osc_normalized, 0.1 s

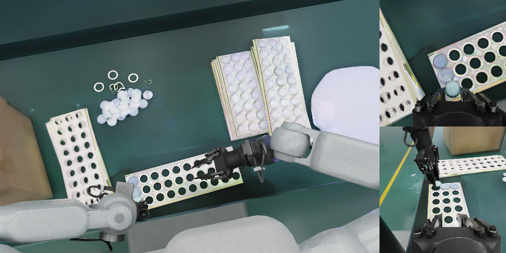R 274 -49 95, -3 78 -62, 100 3 -1, 31. L 230 138 33, 20 -6 -98, -31 -95 0, 30. Camera 116 -1 1208, 26 -5 -96, -19 -98 0

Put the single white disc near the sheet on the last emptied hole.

[0.000, 0.000, 0.000, 0.000, 0.000, 0.000, 0.30, -0.005, -0.002, -0.016, 0.000, 0.000, 0.000, 0.55]
